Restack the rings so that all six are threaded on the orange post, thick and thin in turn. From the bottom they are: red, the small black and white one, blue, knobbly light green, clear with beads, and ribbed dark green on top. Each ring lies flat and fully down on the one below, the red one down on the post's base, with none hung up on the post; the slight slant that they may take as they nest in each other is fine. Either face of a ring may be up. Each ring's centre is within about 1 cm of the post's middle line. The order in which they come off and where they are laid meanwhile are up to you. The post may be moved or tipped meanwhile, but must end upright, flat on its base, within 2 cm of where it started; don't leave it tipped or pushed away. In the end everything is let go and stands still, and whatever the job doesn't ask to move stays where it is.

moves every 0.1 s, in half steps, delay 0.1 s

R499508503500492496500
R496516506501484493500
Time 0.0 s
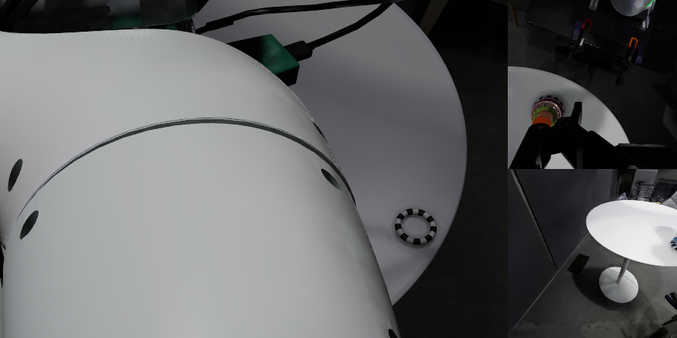C555 R481643336505594465420483443088e503566244

R493530510500470487500
R489542514502460481500
R487550519503454477500
R486554522503450477500
R487556524503448477500
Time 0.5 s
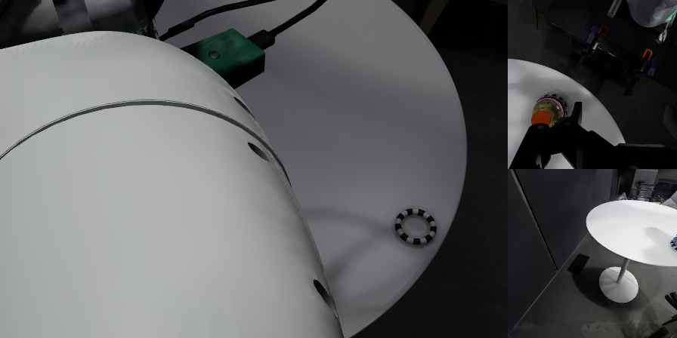C555 R480650337523592468432491427088e501566247

R487554524503448477500
R488554523503448477500
R488552523503446479500
R488552523503446479500
R488550523503446479500
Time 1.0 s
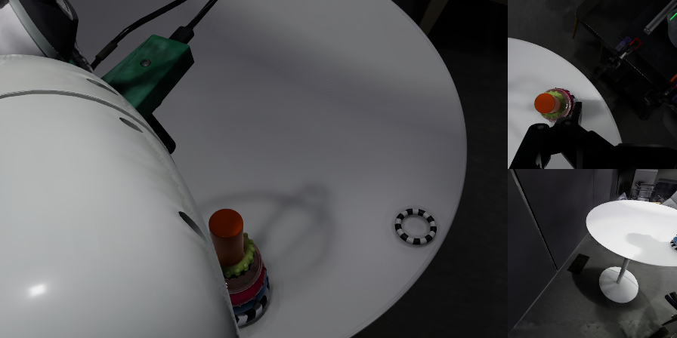C555 R477659341545587479458500409088e497566251

R488550521503446479500
R488550521503446477500
R488550521503448477500
R488552521503448477500
R485552520502448479500
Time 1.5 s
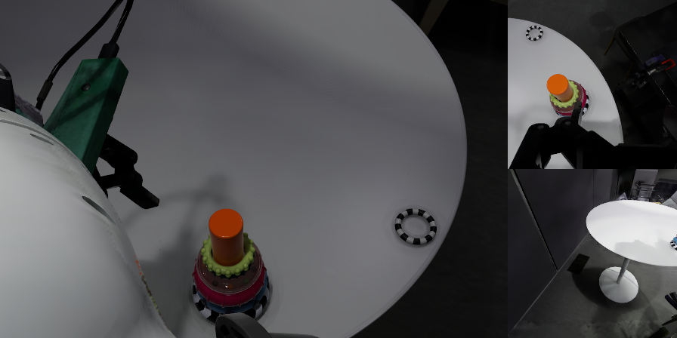C555 R475668344560580496486505401088e494566254

R485552520502446479500
R485550520501446478500
R485550520501446478500
R484550518501446478500
R483546516500450480500
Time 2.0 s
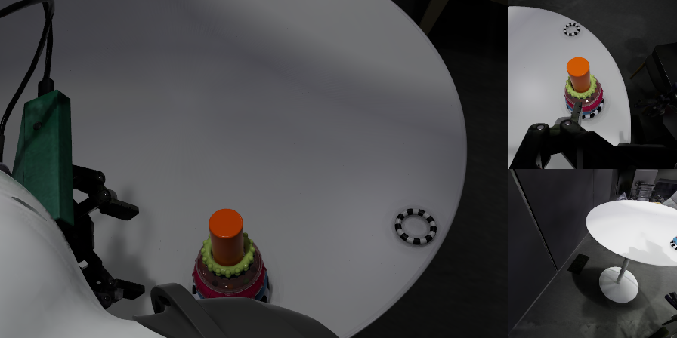C555 R472678348570568520522506403088e490567257

R486536513500462485500
R487528510499468487500
R488524512499472489500
R490522511500474491500
R489522509501474493500
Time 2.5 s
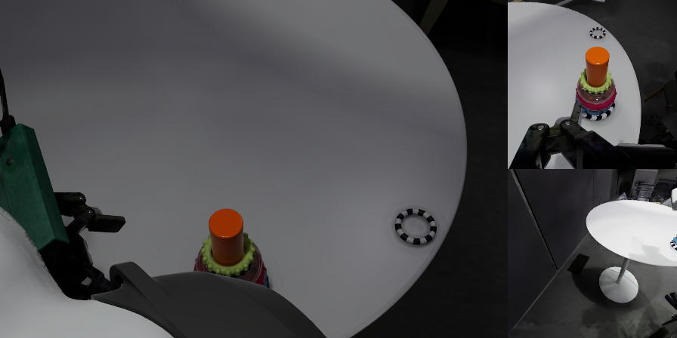C555 R471683350571562533540503408088e488568259

R491516504500480496500
R491514504500482496500
R489514505500482496500
R489516505501480493500
R490514502500484496500
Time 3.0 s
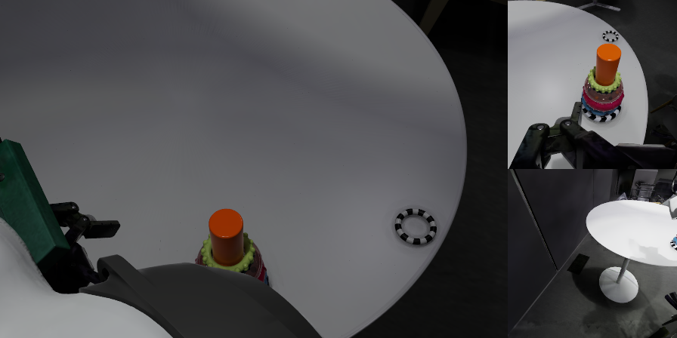C555 R470686351570558541550501413088e487568260

R491510500501490497500
R493506499501494502500
R494502501
R494502501
R494502501
